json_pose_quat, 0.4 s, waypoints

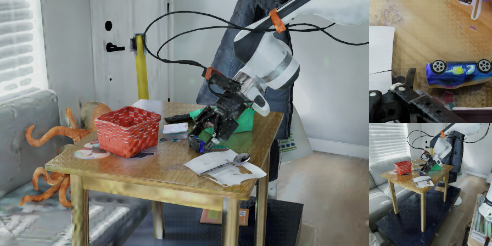R 612 68 16, 54 49 -69, 66 -75 -2, 85. Camera 300 1217 486, 27 -90 -33, -96 -29 0
{"arm": {"position": [0.612, 0.068, 0.016], "rotation": [0.148, -0.861, -0.320, -0.367], "gripper": 0.085}}

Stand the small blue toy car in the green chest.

{"arm": {"position": [0.617, 0.071, 0.017], "rotation": [0.145, -0.857, -0.327, -0.370], "gripper": 0.031}}
